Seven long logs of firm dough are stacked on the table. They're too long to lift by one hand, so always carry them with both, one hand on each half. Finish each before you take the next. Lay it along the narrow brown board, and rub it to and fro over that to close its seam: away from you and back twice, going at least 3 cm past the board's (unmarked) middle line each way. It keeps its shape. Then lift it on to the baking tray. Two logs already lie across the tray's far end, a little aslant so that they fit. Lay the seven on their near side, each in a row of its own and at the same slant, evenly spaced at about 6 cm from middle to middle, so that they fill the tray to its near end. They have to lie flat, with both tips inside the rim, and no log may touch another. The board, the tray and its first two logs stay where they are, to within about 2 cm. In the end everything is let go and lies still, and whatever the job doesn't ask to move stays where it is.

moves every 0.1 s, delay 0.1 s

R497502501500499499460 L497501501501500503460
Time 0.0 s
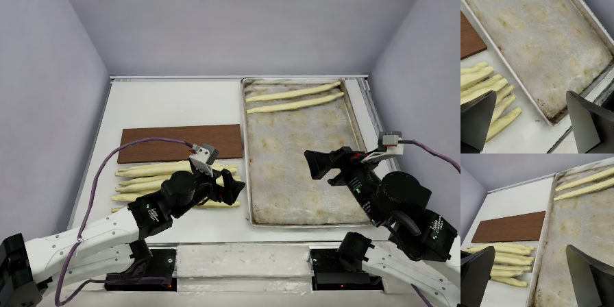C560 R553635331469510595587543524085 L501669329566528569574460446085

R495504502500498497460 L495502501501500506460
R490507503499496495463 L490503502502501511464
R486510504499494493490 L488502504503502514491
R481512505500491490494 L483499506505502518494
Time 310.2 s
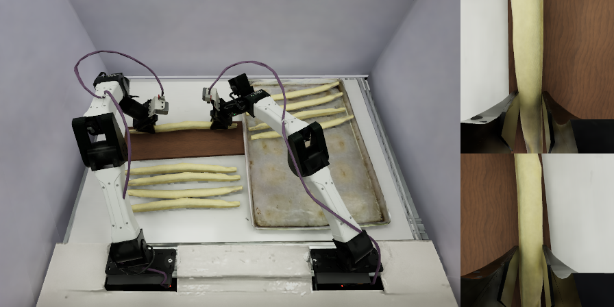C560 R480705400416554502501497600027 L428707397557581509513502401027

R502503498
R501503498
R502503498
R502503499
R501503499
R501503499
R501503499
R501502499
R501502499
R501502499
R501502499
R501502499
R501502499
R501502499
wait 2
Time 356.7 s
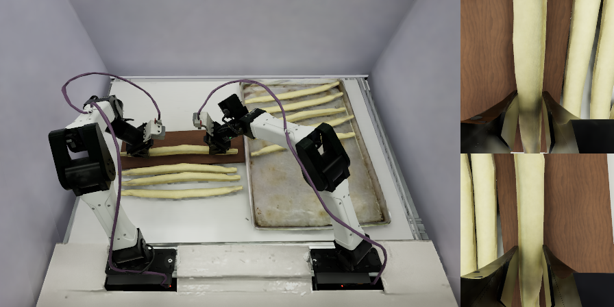C560 R480704371425566500501502600028 L428705369555584505514496401027

R501504508502499502490 L502506508
R501503507502499502490 L503505507
R501502506502499502490 L503503506
R502499507 L503501506
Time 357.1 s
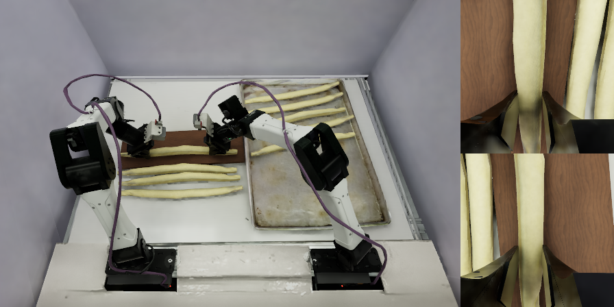C560 R480706372425566500501502600028 L428707369555584505515497401027

R501497507 L503499507
R501497506 L503499506
R502497506 L503499506
R501497506 L503499506
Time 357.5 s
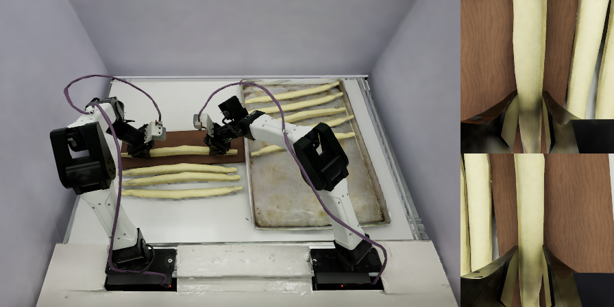C560 R480706372425566500501501600028 L428708370555584506515497401027

R501497504 L502499505
R500497503 L501499503
R499497501 L500498501
R498497500 L499498500
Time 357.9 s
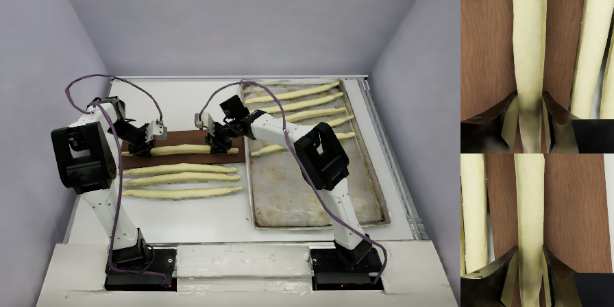C560 R481707373425566501501500600028 L428708371555583507515499401027

R498497500 L499498500
R498497500 L499498500
R498497500 L499498500
R498497500 L499498501
R498497500 L499498501
R498497500 L499498501
R498497500 L499498501
R498500504 L499500506
R498503508 L499501510
R498504521 L498501523
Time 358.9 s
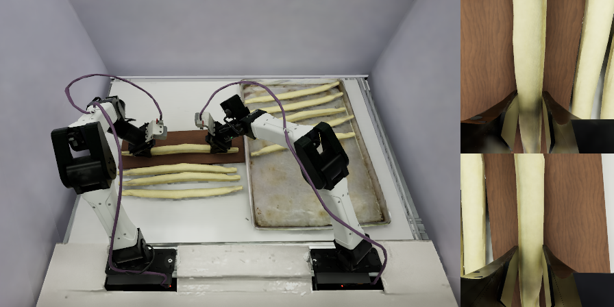C560 R481706374424565501501499600028 L428708372555583508515499401027

R498504528 L499502529
R499503527 L500502528
R502503521 L502501523
R503502514497499498490 L504501515498500500490
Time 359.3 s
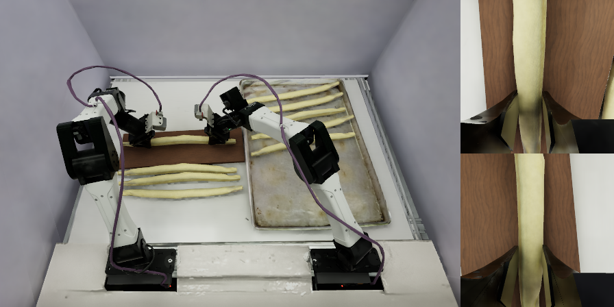C560 R479707385423563503501497600028 L426708382554584510515502401027

R502502512497500498490 L503501513
R503503507497500498490 L504501509
R503503504497500497490 L504502507
R503503503497500497490 L504502505
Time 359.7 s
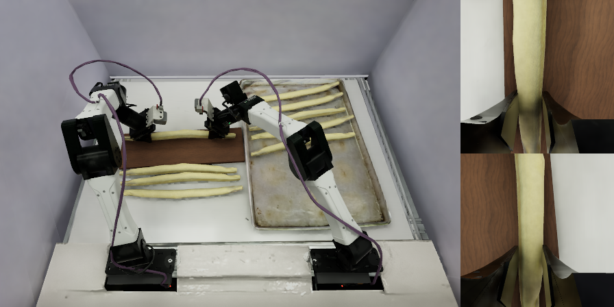C560 R478707390422563502500497600028 L426708388554584510515502401027

R503503502497500497490 L504502504
R503504498497500498490 L504503501
R504505495497500498490 L504505498
R503501493497500498490 L504502496
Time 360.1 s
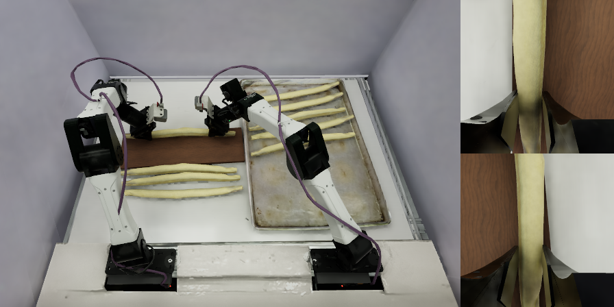C560 R478707393423563502500497600028 L426708390554584510515502401027

R503498493497500498490 L504499496
R503498493497500498490 L504499496
R503498494497500498490 L504499496
R503498494498500498490 L503499497
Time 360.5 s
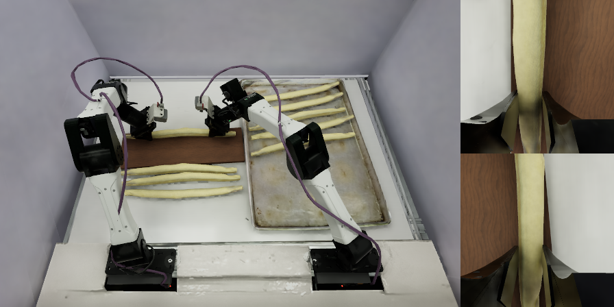C560 R479707392423563502500498600028 L426708390554584509515501401027

R502498495 L503499497
R502498495 L503499498
R502498495 L503499498
R502498496 L502499498
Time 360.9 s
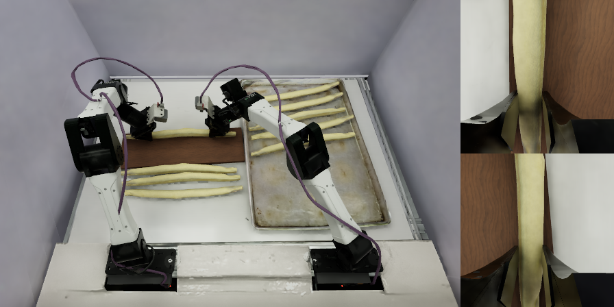C560 R479707392423564501500499600028 L427708389554584509515500401027

R502498496 L502499499
R502498497
R502498498
R502498498
R503498498
R503498498
R503498499
R502498499
R501498500
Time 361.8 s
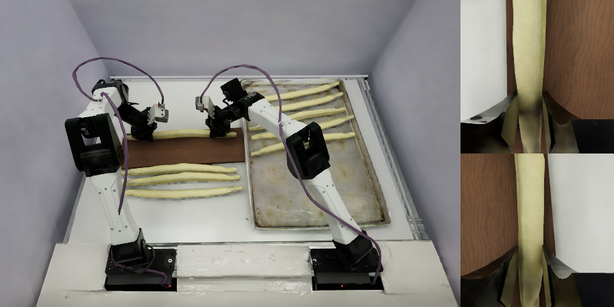C560 R480707391423564500500500600028 L427708388554584508515499401027

R501498501 L499499502
R501498502 L498499502
R500498502 L498499502
R500498502 L498499503
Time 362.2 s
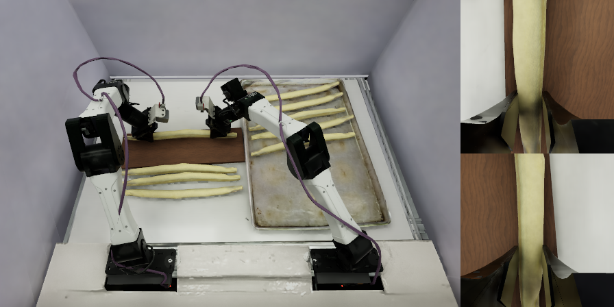C560 R480707391424565500500501600028 L428708388554584507515498401027

R499498502 L498499503
R500499502 L498499503
R500493503 L498496502
R500489503 L498492501
R499489494 L498493492
R500488484 L498493484
R500490471 L499494469
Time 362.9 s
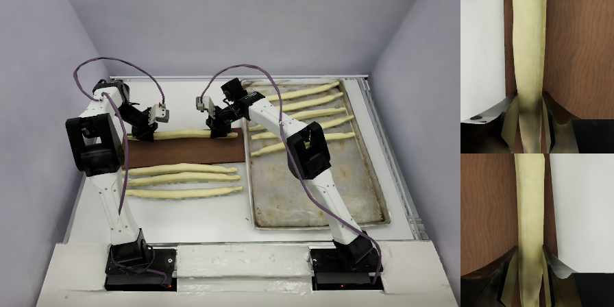C560 R481707390424566500501501600028 L428708387555583506514498401027

R498491462501499502490 L498494458
R494492464503499503490 L494493459502499502490
R491494469504499504490 L492494465503499503490
R490497476504500504490 L491497472504499503490
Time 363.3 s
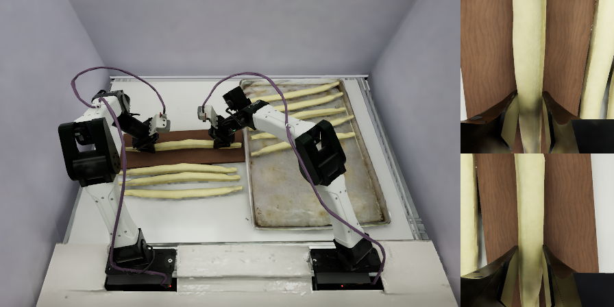C560 R484704377426567498501504600028 L431707374557582504514495401027

R490500480503499504490 L491501476503499503490
R490502485503499503490 L490502481502499503490
R490502490503499503490 L491503486502499503490
R491503496502500503490 L491504492502499503490
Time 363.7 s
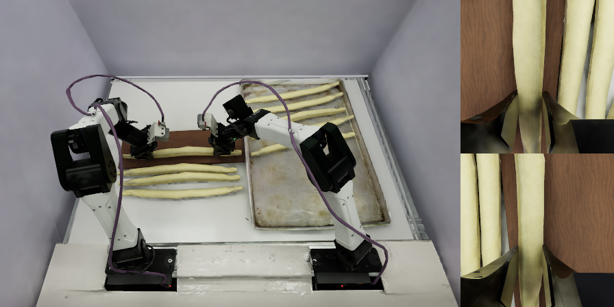C560 R484704369426567499501503600028 L431706367557582505514496401027

R491504498502499503490 L491505494502499503490
R491506501502499503490 L491505496501499503490
R491508501502499503490 L491506496
R491509501501499503490 L491507496
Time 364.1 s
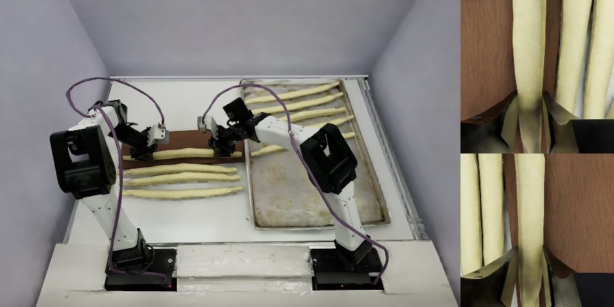C560 R484705368425567500501502600028 L431707366556582505514497401027

R491512500 L491508495
R491512500 L492508495
R491510501 L492507496
R491508502 L491506497
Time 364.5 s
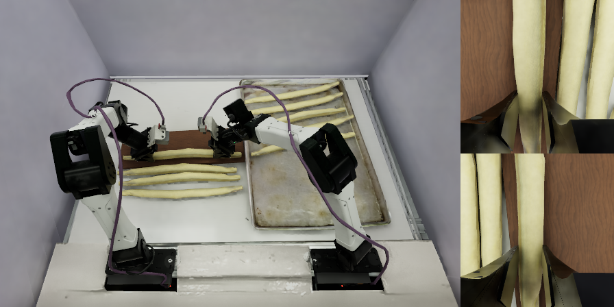C560 R484706369425566500501501600028 L431708367556582506513498401027

R491508502 L491505497
R491508502 L491505497
R491508502 L491505497
R491508502 L492505497
R491508502 L491505497
R491507502 L492505497
R493506501 L493505496
R496504500 L496504495
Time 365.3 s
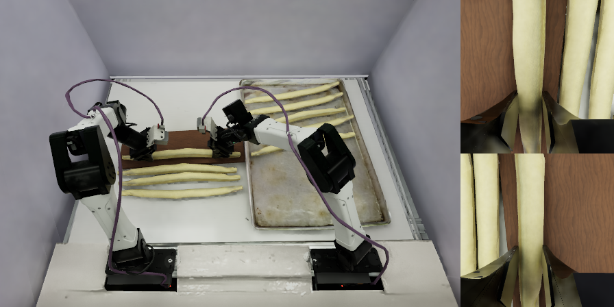C560 R482707369424565501501500600028 L430708367555583507514499401027

R498503499 L498503495
R498503499 L498503496
R498503499 L499503496
R498503499 L499502496
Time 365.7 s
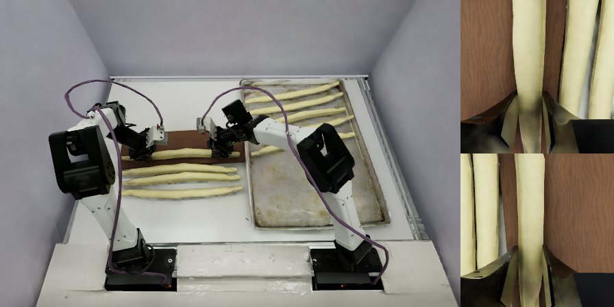C560 R482707369424565500500500600028 L430708367555583507514499401027

R498503499 L499502496
R499503499 L499502497
R499503499 L499502497
R499503499 L499502498
R499503499 L499502498
R499503499 L500501498
R499503499 L500501498
R499503499 L500501498
R499503499 L500501498
R499503499 L500501498
R499503499 L500501498
R499503499 L500501498
R499503499
R499503499
R498499507 L499499506
R497496514 L498497514
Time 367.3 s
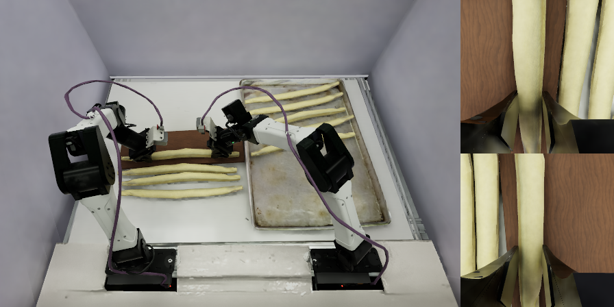C560 R482707369424565500500500600027 L429709367555583508515500401027

R497496529500500500490 L497496529
R499495541 L498496543501501498490
R502495542504502499490 L501497545503501496490
R504495541505501499490 L506496545504501495490
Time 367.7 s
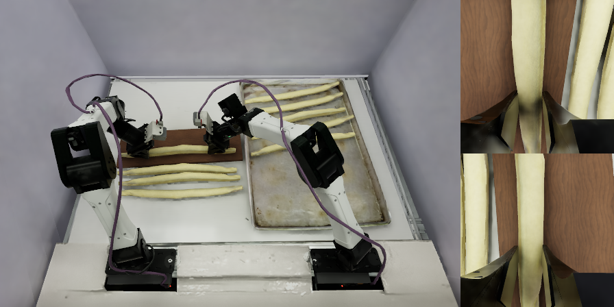C560 R478707375423563496499505600028 L426708372551586504516496401028

R508496538506501498490 L509495542505501494490
R509495539507501497490 L510494542505501494490
R511495531507501497490 L513494535505501494490
R513496527506501496490 L514494531505501494490
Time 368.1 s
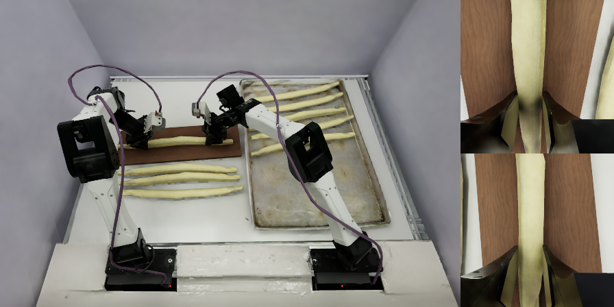C560 R476707384422562496499505600028 L423709381549587505515497401027

R514496523506501496490 L515494527504500493490
R514495521506502496490 L515494525504500493490
R515499516505502495490 L516497521504501493490
R515502513505501495490 L516500517504501493490
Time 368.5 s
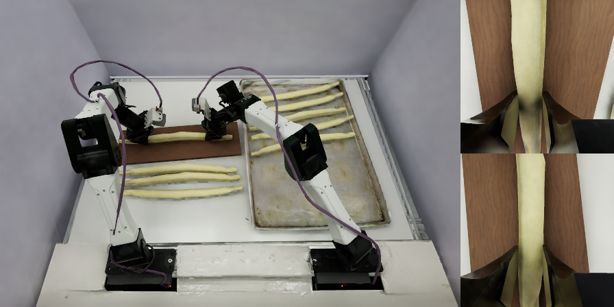C560 R475707388421561496499504600028 L423709385549587505515497401027

R514505513505501495490 L516502517504500493490
R514501512506501496490 L516500516505500493490
R514497511506502496490 L516497515505501493490
R514497511506502496490 L516497514504501492490
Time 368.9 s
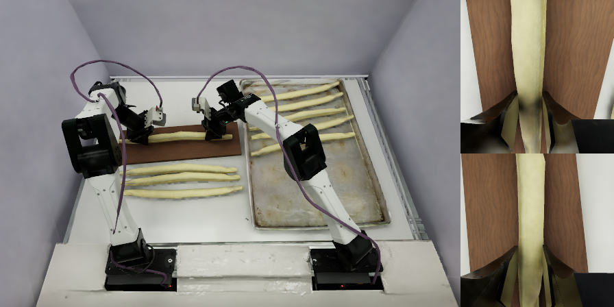C560 R475707388421562496498505600028 L423709385549587505516497401027

R515498511506502496490 L516497514504501493490
R515498511506502496490 L516497515504501493490
R514498511506502496490 L516497515505501493490
R515498511506502496490 L516497515505501493490
R515498511506502496490 L516497516505501493490
R514498510506502496490 L516497514504501493490
R514498510505501495490 L516497514504501493490
R512498509505501496490 L514497512504500493490
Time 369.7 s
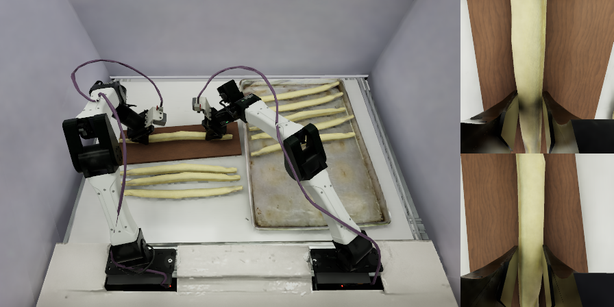C560 R476707389421561497499504600028 L423709386549587505515497401027

R510498506504500496490 L512498508503500493490
R508498503503500496490 L510498505503499493490
R506498502502500497490 L509498504502499493490
R505498501 L507498502502499494490
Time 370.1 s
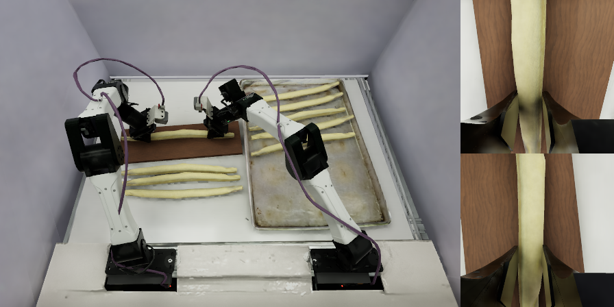C560 R478707391422563499499500600028 L425709388550586507514499401027

R503498498 L505498500500499496490
R500498496 L502498498499499497490
R498498495497500500490 L500498496
R497498494496500501490 L499498496
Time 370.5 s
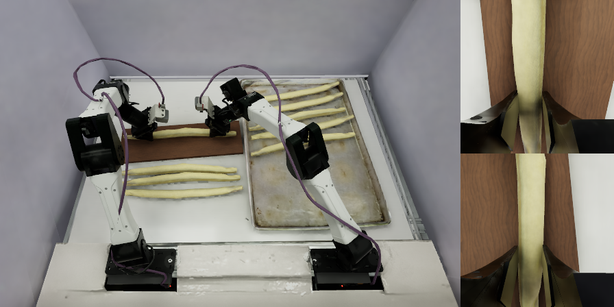C560 R479707392424565501499497600028 L427709390554584509514501401027

R497498494496500501490 L499498496
R496498495497501501490 L497499496
R496498495497501502490 L497498497
R496498495497501502490 L497499497
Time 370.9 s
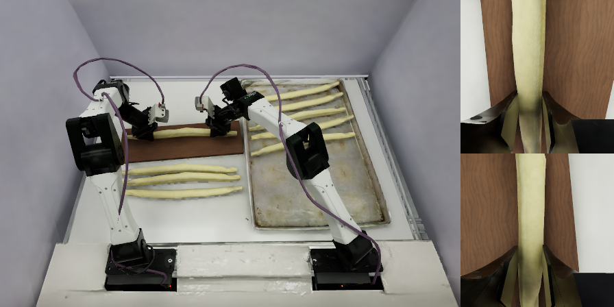C560 R480707392425566501499497600028 L428709390555583509514501401027

R496499495497500502490 L498499497
R496498496497500502490 L498499497
R496498496497500502490 L498499498
R496498496 L498499498
R496498497 L498499499
R496498498 L498499499
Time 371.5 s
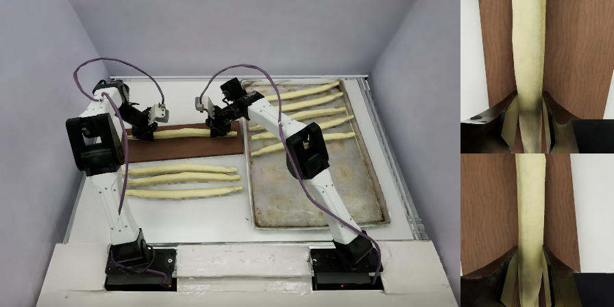C560 R480707392425566501499498600028 L428708389555583508514500401027

R497498498 L498499499
R497498498 L498499499
R497498498 L498499499
R497498499 L498499499
R497498500 L498499500
R498498500
R498498500 L498499501
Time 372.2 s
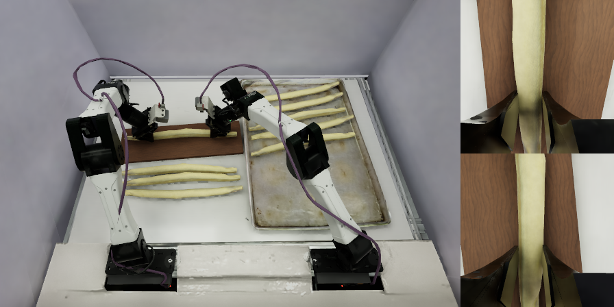C560 R480707391425566500499499600028 L428708389555583507515499401027

R498498501 L499499502
R497498502 L499499503
R498499502 L499499504
R498499502 L499499504
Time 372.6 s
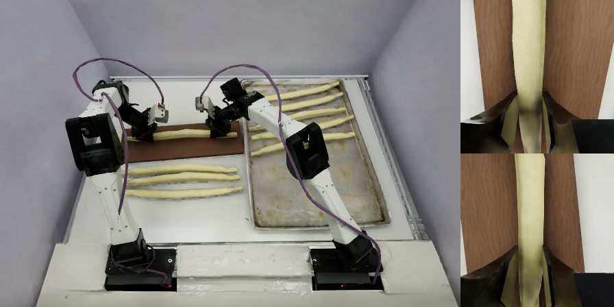C560 R480707391424565499500500600028 L428708388555583506515498401027

R500497505501500505490 L500498505
R501496507501500509490 L502497506
R500495511501499512490 L501497511
R499495515503499514490 L500496517
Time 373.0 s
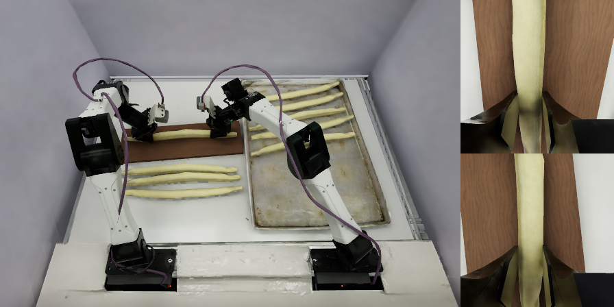C560 R480707391422562498500502600028 L427708388555583506516497401027

R498495520504500510490 L499497523503501501490
R499498520503499507490 L501502522
R500500513502499503490 L502508515
R498504510 L501512510
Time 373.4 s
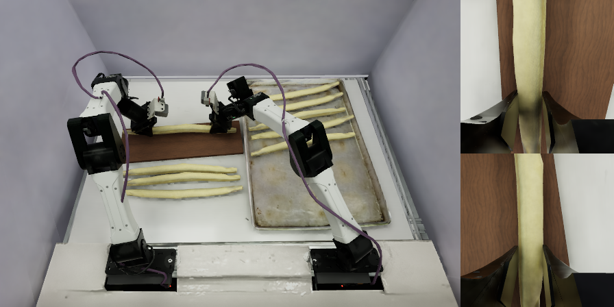C560 R479705396416554501501500600028 L427705393554584509515501401027

R499506506 L501514507
R499508506 L501515507
R500510505 L501516506
R500511502 L502516504
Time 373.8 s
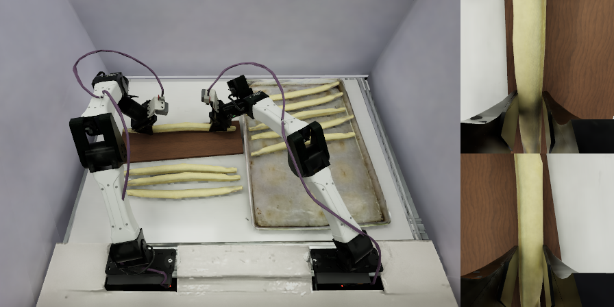C560 R479706398416554501501500600028 L427706395554584509516500401027

R500506502 L502512503
R500503502 L502510504
R500503502 L502510504
R500503502 L502510504
R500503502 L502510504
R500503502 L502510504
R500503502502498501490 L502510503
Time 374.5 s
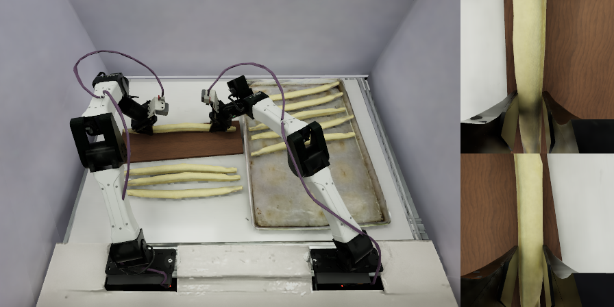C560 R479706398416554501501501600028 L427706395554584508516500401027

R499501502502498501490 L501508503
R499500502502497501490 L501504502
R499500501502497501490 L501503502
R499500501503498501490 L501502502
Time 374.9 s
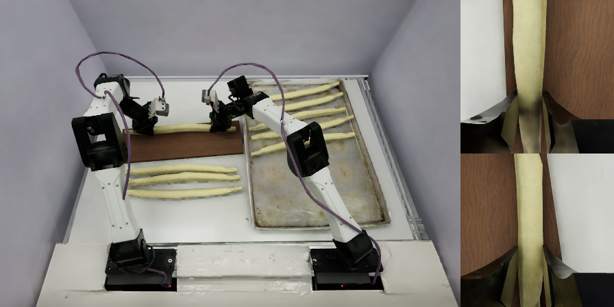C560 R479707398416554500501502600028 L427708395554584507516498401027

R499500501503498501490 L500501502
R499500501503498501490 L500501502
R499500501503498501490 L501501502
R499500501503498501490 L500501502
R499500501503498501490 L500501502
hold
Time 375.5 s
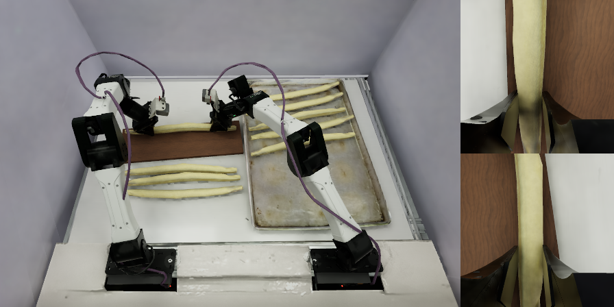C560 R480707399416554501501500600028 L427708396555583508516500401027

R499501497 L499500496
R500501497 L499500495
R500501497 L499500495
R500501497 L499500495
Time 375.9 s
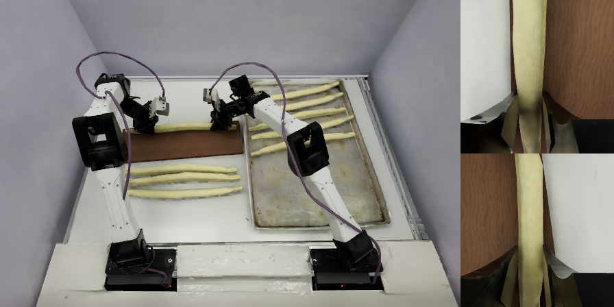C560 R480707400415553501501499600028 L427709397555583509516500401027

R500501497 L499500496
R500501497 L499500496
R500500497 L499500496
R501494497 L499495495
R501488496 L499489495
R502488488 L500490486
R502488479 L501490478
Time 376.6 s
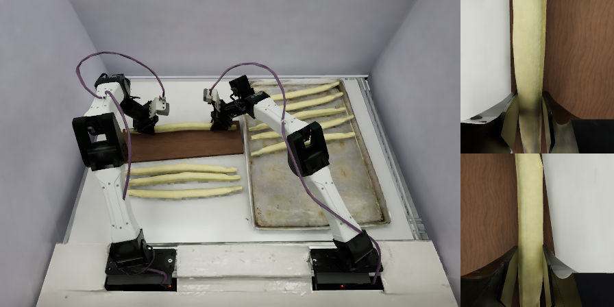C560 R480707400415552501500499600028 L427709397555583509516500401027

R504489465 L502491463
R504490455498500498490 L502491452498499501490
R502490456 L500491453
R500489460 L499491458
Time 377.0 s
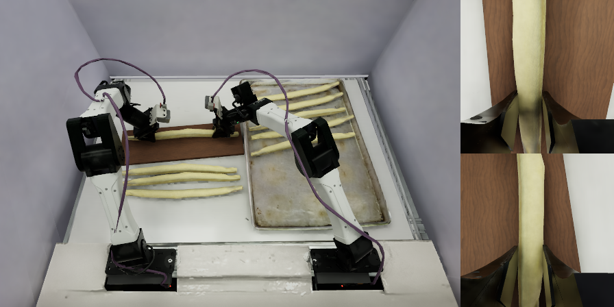C560 R482707389415553498499501600028 L430708386556583507515498401027

R497489468 L498491467
R496489474501502500490 L497491472
R495490480 L495492478
R495491485 L495493484502500501490
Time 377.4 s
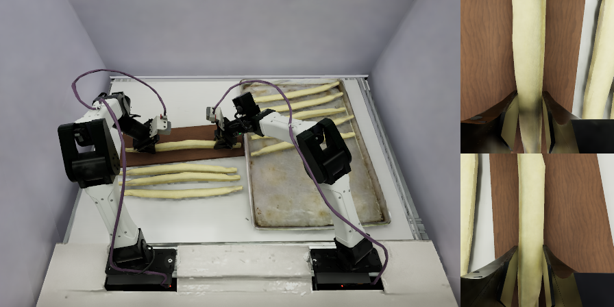C560 R484707378415553497497502600028 L431708375556583506516497401027

R495492491501503500490 L495494490
R495493494501503499490 L495496493
R495497496500503499490 L495498495
R495500496500503499490 L495500495
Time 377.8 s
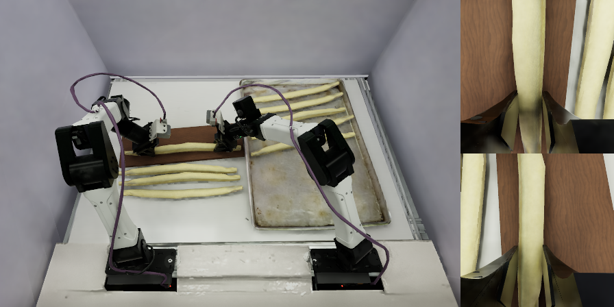C560 R484707376415552497498501600028 L431709373555583507515498401027

R495502496500503499490 L495502495
R494505496499503498490 L495504495
R494501497499503498490 L495502495
R494498498499503498490 L495500496
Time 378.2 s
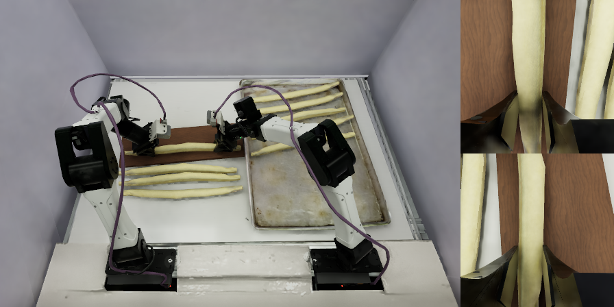C560 R484707376414552498498500600028 L431709373555583508515499401027

R494498498499503498490 L495500496
R494498498499503498490 L495500496
R494499498499503498490 L495500496
R494498498499503498490 L495500496
R495498498499503498490 L495500496
R495498499499502498490 L495500497
R495499499499502498490 L495500497
R496499499499502498490 L496500497
R496498500498502498490 L497500497
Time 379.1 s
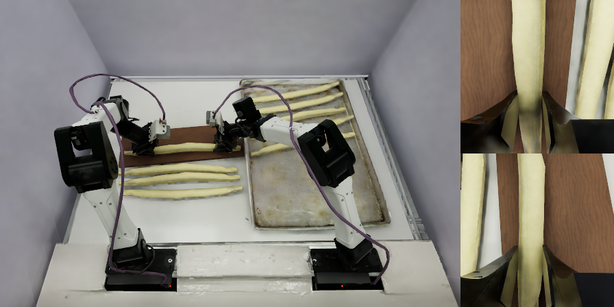C560 R483707376415552499498499600028 L431709373555583508515499401027

R497499500 L497500497
R497498500 L498500497
R498499500 L498500497
hold
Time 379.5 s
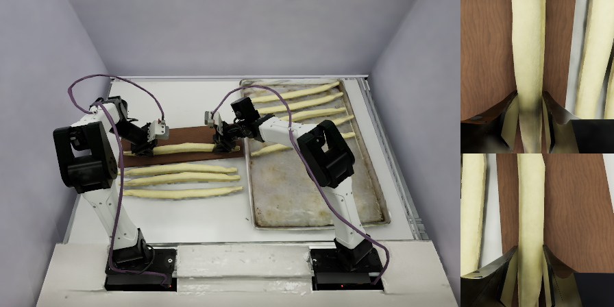C560 R482707375416554499498499600028 L430709372555583508515500401027

hold
hold
hold
hold
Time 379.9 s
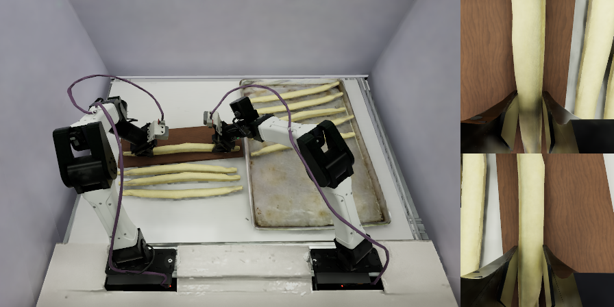C560 R482707375416554499499499600028 L430709372555583508515500401027

hold
R500494502499500501490 L500495498499498501490
R499488503499499501490 L500490497
R500489500 L500490494
R501491499 L501490494
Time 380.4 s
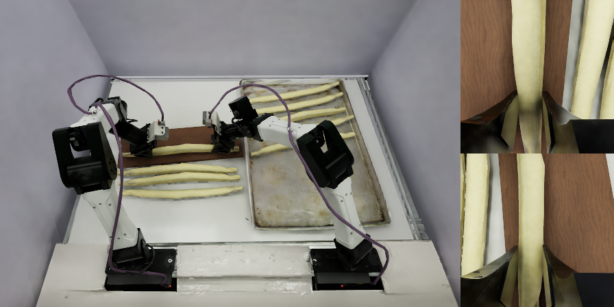C560 R481706374417555498498501600028 L429709370554584507516498401027

R503494498502500503490 L504492494502498499490
R505495497503500503490 L505493495504499498490
R507497500504501503490 L506494499504499497490
R508497503504502503490 L507496503504500496490
